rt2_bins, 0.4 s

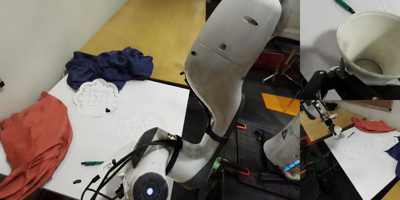R 502 218 73, 24 -42 -87, -55 -80 24, 75. Camera 409 514 747, 16 -71 -68, -95 -29 9

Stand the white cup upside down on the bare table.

0 129 92 130 143 131 113 40
